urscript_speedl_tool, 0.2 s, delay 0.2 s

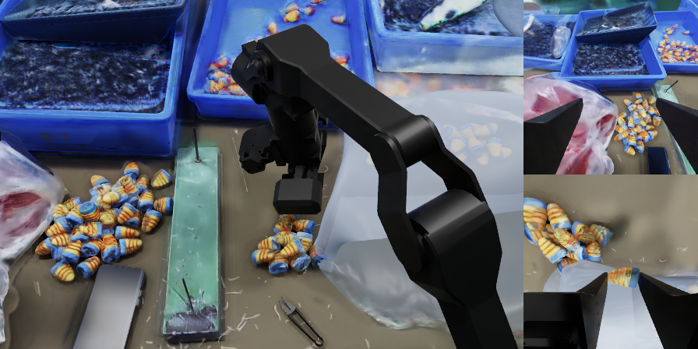R 77 554 414, 24 97 2, 14 -6 99, 32. L -343 341 357, 2 64 77, 100 1 -4, 86. Camera 632, 0 79 61, 100 0 0

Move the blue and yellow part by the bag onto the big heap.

speedl(in_tool([0.078, -0.028, -0.075, -0.05, 0.32, 0.23]), a=5) # right
rq_move(179) # right
speedl(in_tool([0.000, 0.000, 0.000, 0.00, 0.00, 0.00]), a=5) # left
rq_move(0) # left
